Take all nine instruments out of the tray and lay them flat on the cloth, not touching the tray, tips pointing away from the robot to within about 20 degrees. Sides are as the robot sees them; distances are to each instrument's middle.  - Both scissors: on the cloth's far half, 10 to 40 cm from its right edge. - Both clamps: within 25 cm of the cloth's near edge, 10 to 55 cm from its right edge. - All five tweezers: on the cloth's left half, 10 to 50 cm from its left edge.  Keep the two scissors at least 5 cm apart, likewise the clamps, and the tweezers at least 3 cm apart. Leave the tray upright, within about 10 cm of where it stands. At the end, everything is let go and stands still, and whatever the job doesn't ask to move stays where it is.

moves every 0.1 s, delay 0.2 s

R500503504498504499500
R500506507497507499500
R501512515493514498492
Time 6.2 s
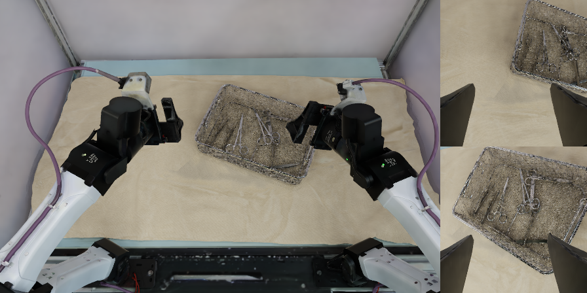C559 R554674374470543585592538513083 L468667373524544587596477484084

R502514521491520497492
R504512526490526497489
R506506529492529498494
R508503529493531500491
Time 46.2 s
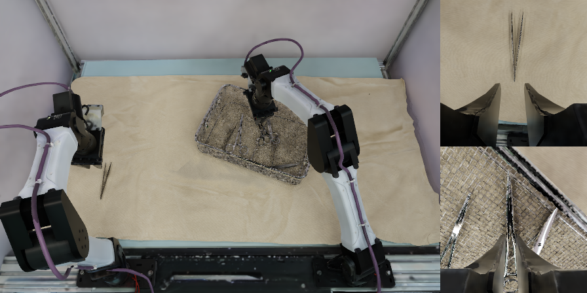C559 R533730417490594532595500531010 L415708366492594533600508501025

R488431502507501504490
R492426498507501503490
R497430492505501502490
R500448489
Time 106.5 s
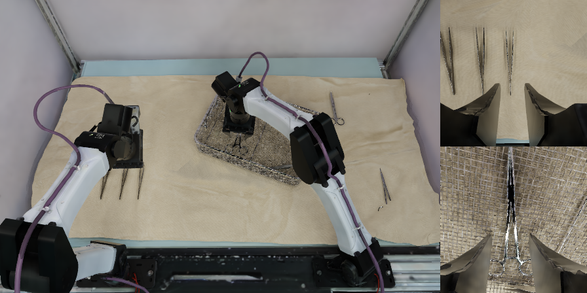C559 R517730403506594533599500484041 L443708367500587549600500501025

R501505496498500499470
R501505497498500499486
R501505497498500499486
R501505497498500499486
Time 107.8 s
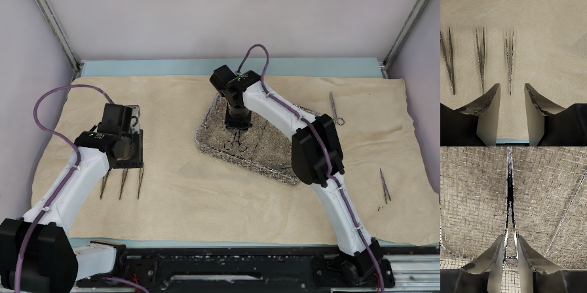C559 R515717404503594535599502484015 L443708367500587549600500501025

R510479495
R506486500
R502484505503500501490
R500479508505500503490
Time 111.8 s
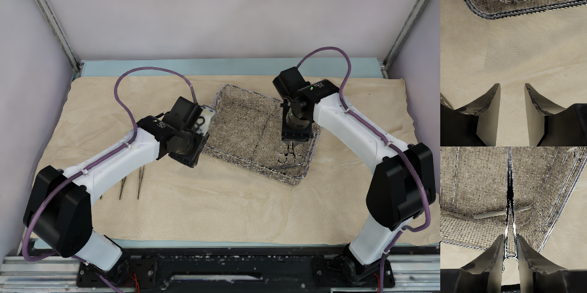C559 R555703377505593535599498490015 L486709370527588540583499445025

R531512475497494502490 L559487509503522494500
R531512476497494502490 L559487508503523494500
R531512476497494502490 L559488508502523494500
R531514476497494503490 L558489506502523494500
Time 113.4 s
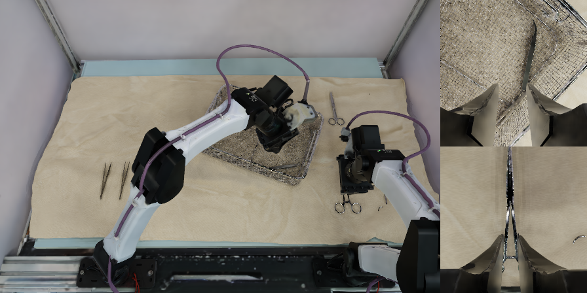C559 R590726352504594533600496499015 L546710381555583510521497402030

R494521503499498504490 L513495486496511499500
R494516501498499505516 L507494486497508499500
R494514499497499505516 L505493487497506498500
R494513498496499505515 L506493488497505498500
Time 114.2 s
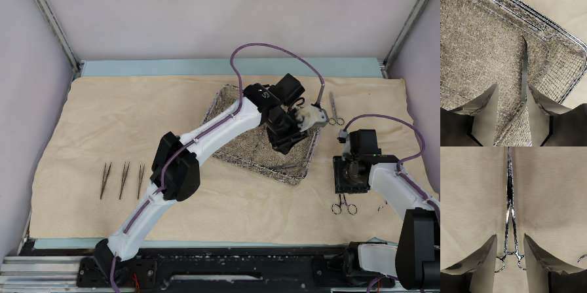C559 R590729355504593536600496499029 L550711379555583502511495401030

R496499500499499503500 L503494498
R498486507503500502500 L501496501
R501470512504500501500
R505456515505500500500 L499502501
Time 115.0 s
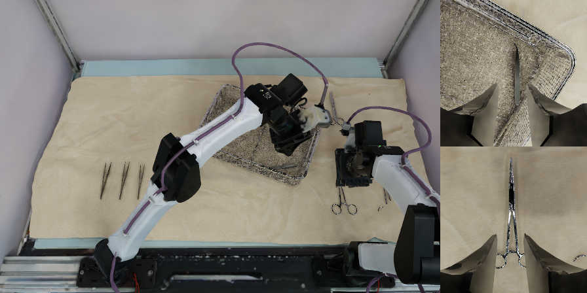C559 R590723359500592538600500500029 L552709377557582500509494401030

R522460527 L499502501
R519468522 L499502501
R517472521501498500500 L499502501
R514476518502497500500 L499502501
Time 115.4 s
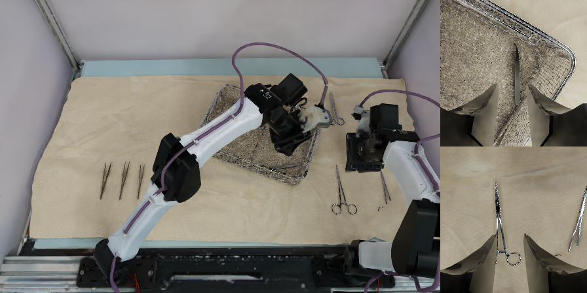C559 R597713367501591541600500498029 L552709377557582500509494401030

R513476519503498500500 L499502501
R511477519503498500500 L499502501
R509479517503498500500 L499502501
R507481514 L499501501
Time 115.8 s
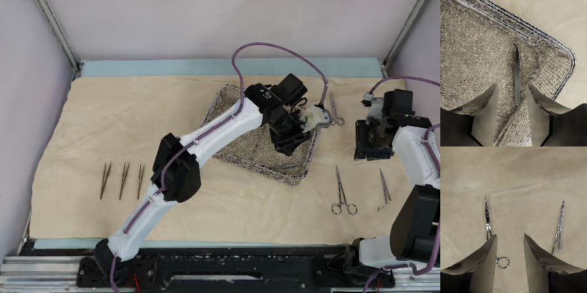C559 R602708373501590543600500499029 L552709377557582500509494401030

R506483511 L499502501
R505484510502499500500
R504485509
R504486508
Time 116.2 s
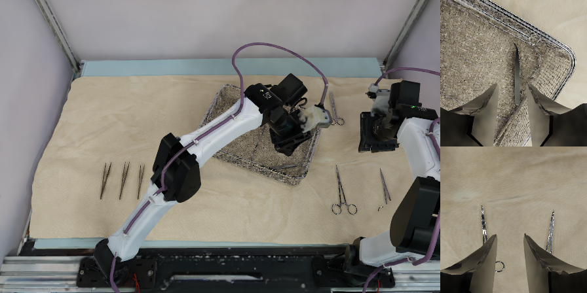C559 R604706377500589545600500500029 L552709377557582500509494401030

R503486509
R503486508502499500500
R502487507
R502488504
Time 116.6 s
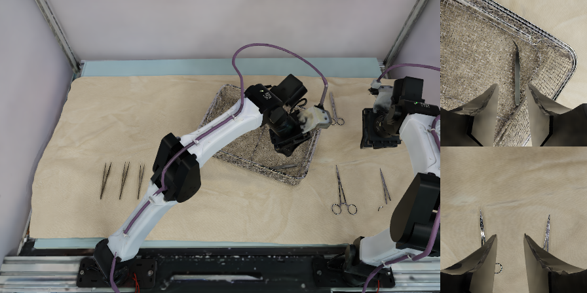C559 R605704378500589545600500500029 L552709377557582500509494401030

R501488504
R500488504
R500489504
R500489504
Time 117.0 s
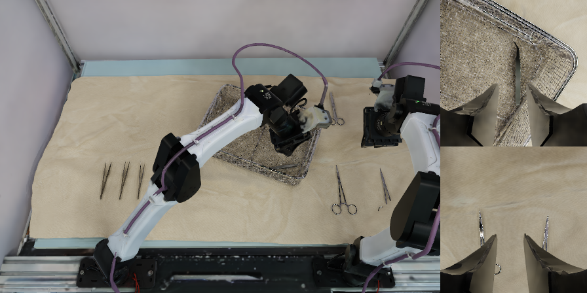C559 R606704379500589546600500500029 L552709377557582500509494401030

R500491503
R499495501
hold
hold
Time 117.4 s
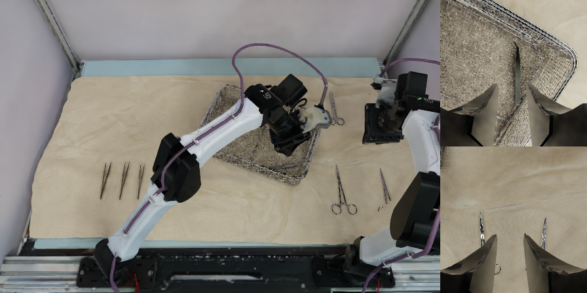C559 R606701380500588547600500500029 L552709377557582500509494401030

hold
hold
hold
hold
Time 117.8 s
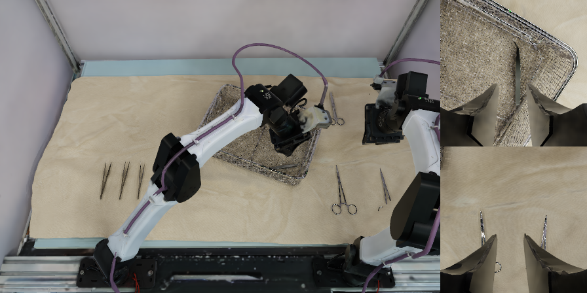C559 R606701379499589546600500500029 L552710377557582500509494401030

L499504500496501498500
L497509501493502497500
L497523497490502499500
L498533495489502501500
L499540494490502503500
L500537492491502503500
L500532492492502503500
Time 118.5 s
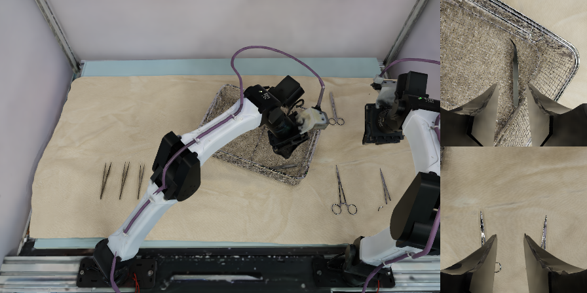C559 R606701379499589546600500500029 L551715377556583494509487401030

L502523493494501502500
L503517494495501501500
L504515495495501500500
L503513496496501500500
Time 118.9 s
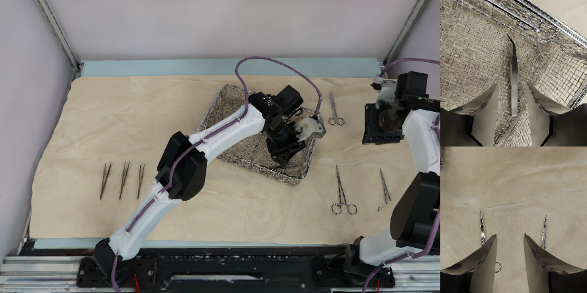C559 R606701379499589546600500500029 L550724375552585490509483402030

L504509496497501499500
L504507496497501499500
L504507497497501499500
L503509496496501500500
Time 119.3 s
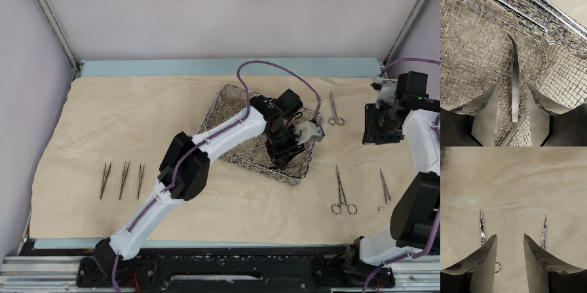C559 R606701379499589546600500500029 L550727375551585489509482402030

L503511496496501500500
L503509496496501500500
L504506497497501499500
L504506497497501499500
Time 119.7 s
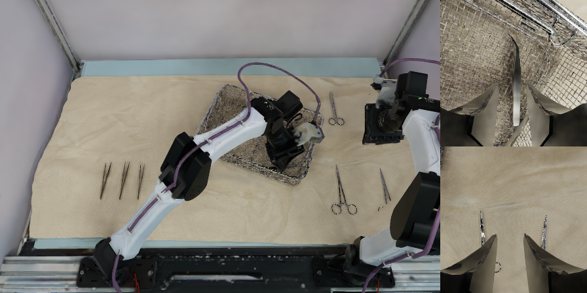C559 R606701379499589546600500500029 L550729375550586488509481402030

L503506496497501500500
L503506497497501500500
L503506497497501500500
L502506497497501500500
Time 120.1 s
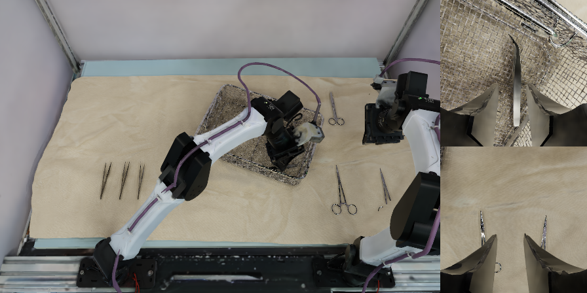C559 R606701379500589546600500500029 L550729375550586488509481402030

L501506496496501500500
L500506495496501500500
L499506495497500501500
L498506495497500501500
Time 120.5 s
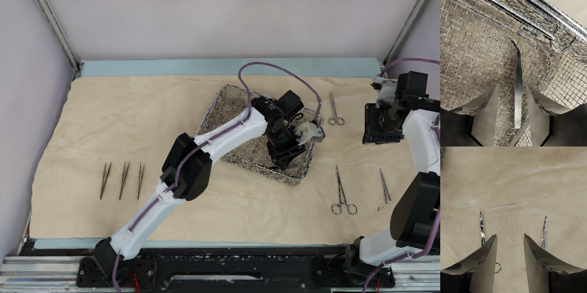C559 R606701380500589547600500500029 L551729376551585488509481402030

L498506496
L497506497
L498506496
L498506496
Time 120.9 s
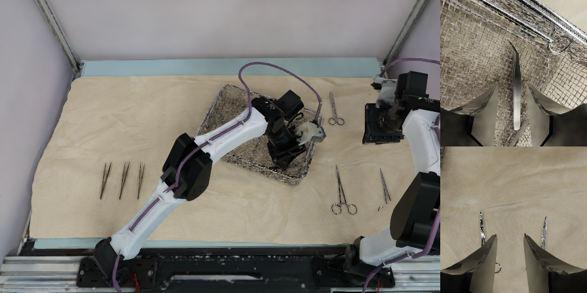C559 R606701380500589547600500500029 L552729375552585487508480402030

L497506497
L497506498
L497506498499500502470
L497506498499500502470
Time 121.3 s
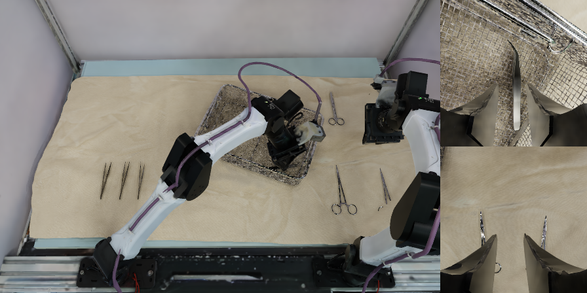C559 R606701380500589547600500500029 L552729375552584487508479402030

L497505499499500502480
L497503499500500502492
L497503499500500502492
L498503500500500501492
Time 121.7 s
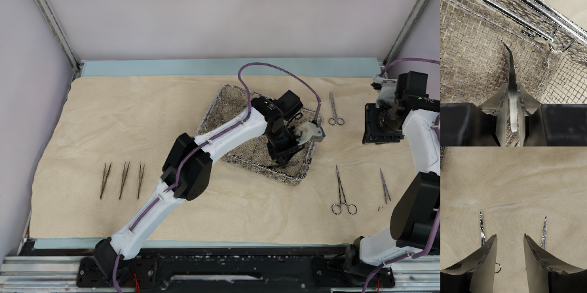C559 R606701380500589547600500500029 L551729375552584486508479403008

L497498501501500500492
L497493503
L495481506503500498492
L495468510506500495492
L498447514509500491492
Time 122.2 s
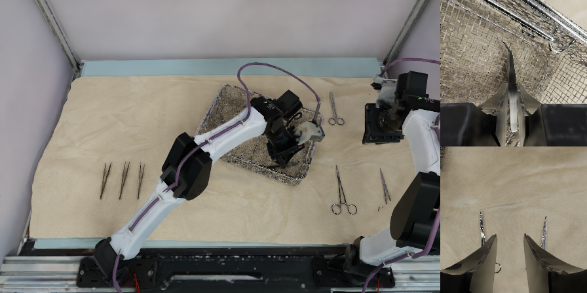C559 R606701380500589547600500500029 L551729375553584486508478403008

L501426517512500487492
L504427519513500487492
L505428519513500487492
L508430518514501487492
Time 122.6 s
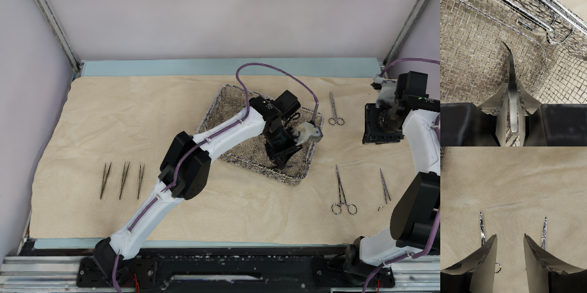C559 R606701380500589547600500500029 L549729375552584484509476403008

L506425516513501487492
L507427516513501487492
L508427517514501486492
L510429518514501486492
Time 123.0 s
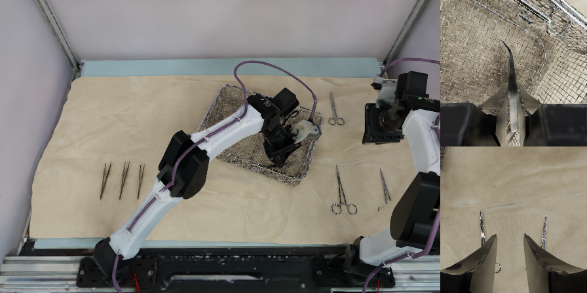C559 R606701380500589547600500500029 L548727374552584484509476403008

L510431518514501486492
L507424517514501486492
L507425517514501486492
L507428516513501486492
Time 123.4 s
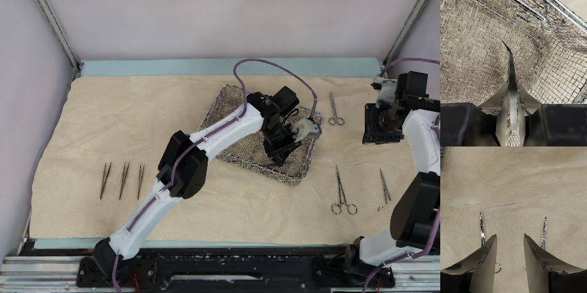C559 R606701380500589547600500500029 L548725375552584485509477403008

L506438513512501488492
L506447510510501490492
L506452509509501491492
L506453509509501490492
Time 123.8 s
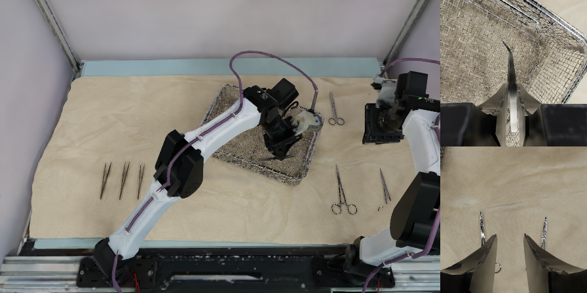C559 R606701380500589547600500500029 L549719377555582488508480402008

L506457509509501491492
L503467506507501493492
L503479505505500495492
L503494504502500498492
